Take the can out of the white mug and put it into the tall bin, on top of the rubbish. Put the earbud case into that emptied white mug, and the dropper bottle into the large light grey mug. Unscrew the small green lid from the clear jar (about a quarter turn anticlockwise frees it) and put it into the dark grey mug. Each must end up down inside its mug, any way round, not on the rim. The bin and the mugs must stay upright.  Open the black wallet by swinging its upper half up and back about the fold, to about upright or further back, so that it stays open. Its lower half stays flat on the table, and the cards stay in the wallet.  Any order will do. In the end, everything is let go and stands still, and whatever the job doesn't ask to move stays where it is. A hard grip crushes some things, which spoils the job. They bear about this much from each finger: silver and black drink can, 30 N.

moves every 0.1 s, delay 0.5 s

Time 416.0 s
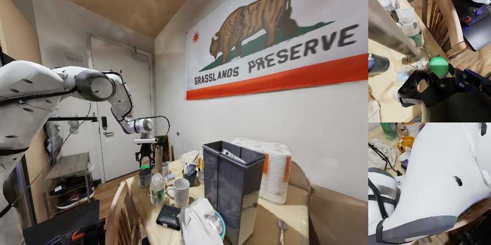C507 R433604418507589454401501486060e410480348

R490504507
R491504506
R494503504
R497502501
hold
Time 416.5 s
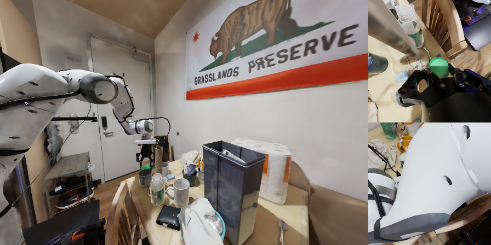C507 R433605419507588453401500486060e410482349

hold
hold
hold
hold
hold
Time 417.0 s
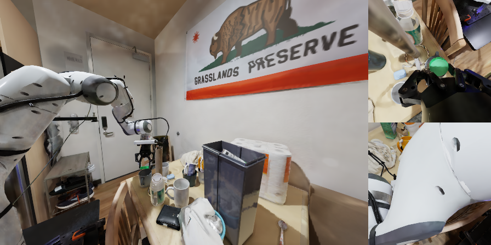C507 R431606420508588453401500484060e410483351

hold
hold
hold
hold
hold
hold
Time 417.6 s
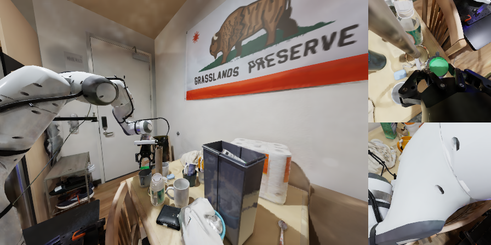C507 R431606420507588453401500484060e410483351

R501504500
R501508499
R501512500
R501513500
R501515500
R502515501
R502516502
R502517504
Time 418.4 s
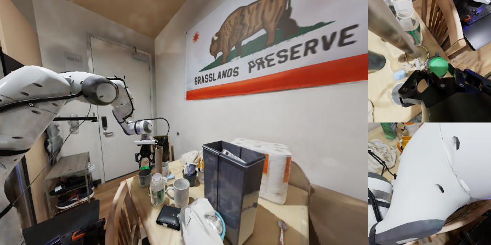C507 R431606420507588453401499485060e410483351

R503515504
R503512505502500498490
R503510505502500498490
R503508505502500498490
R503508505503500498490
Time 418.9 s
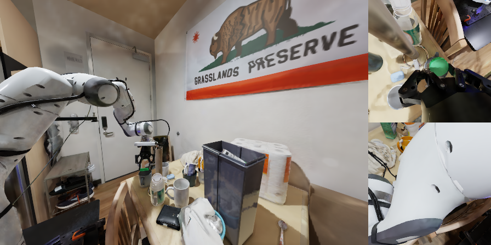C507 R431609419505587452401498485060e411484352

R503508506503500498490
R503507504502500498490
R502505501
R501503500
hold
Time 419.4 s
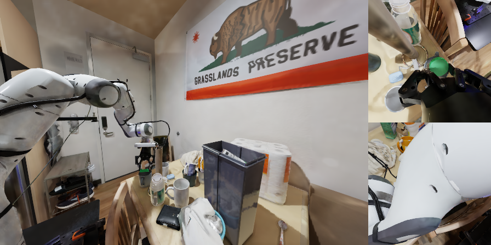C507 R431611419505588452401497485060e411485352

hold
hold
hold
hold
hold
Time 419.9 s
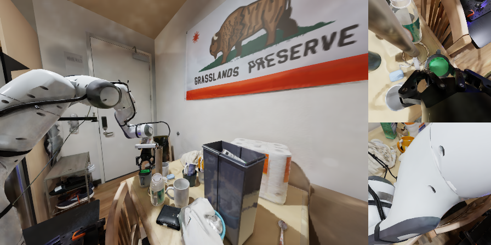C507 R432613420506588453401499485060e411486353

R501498499
R501498499
R501498499
R501498499
R501498499500500499514
R500498499500499499509
R500498499500499500509
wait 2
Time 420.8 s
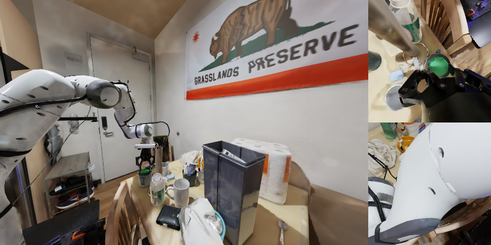C507 R431613420506588453401499485060e411486353

hold
hold
hold
hold
hold
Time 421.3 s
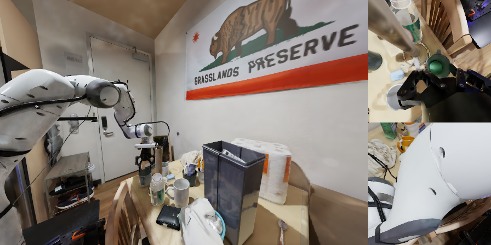C507 R432612420507588454401500485069e411485353

hold
R500494501
R500487500
R504476502
R507468504500501500500
R518477507499505500500
R528490511499508500500
R536505515499511501500
R528511513499510502500
R529515516498514502500
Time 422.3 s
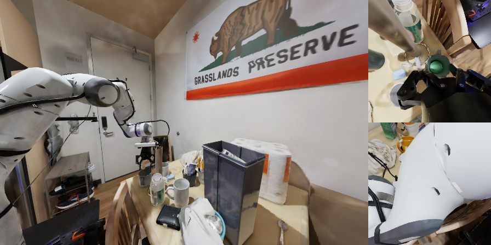C507 R433608421509589455401501484069e411484352

R531515518499518502500
R528512518499519502500
R532510518499523501500
R534509518499526501500
R536507518500529500500
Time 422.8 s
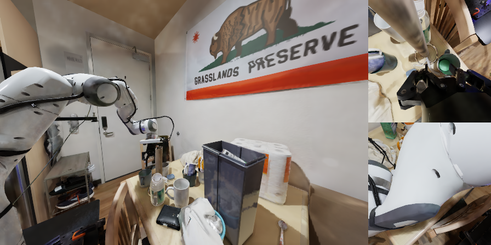C507 R445606424509589456401505491069e412486352

R537507518500531500500
R535507517500531500500
R533507517500531500500
R530508516500531500500
R527508515501531500500
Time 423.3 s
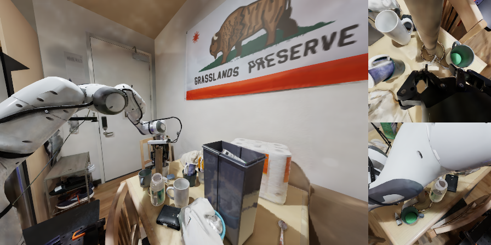C507 R458607429501590457402508515069e418494356

R524510514501531500500
R521510513501531500500
R517512512502531500500
R514513511502531500500
R509515509503531499500
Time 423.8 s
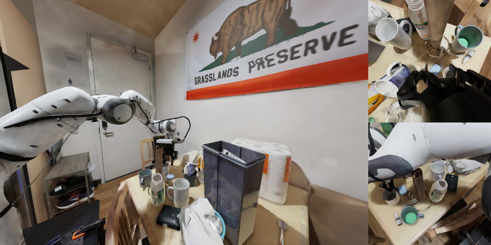C507 R472607433491592461413511548069e424503359

R507516509504531499500
R502519509505531498500
R498520506505529498500
R494517502503522499500
R491513499502518500500
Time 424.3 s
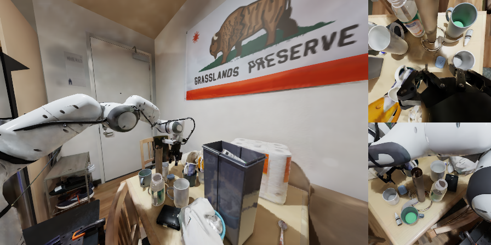C507 R479609435482594469435512575069e428510360

R489509497502516500500
R488508497503515500500
R487508496503515500500
R487507494502514501500
R489505494501510502500
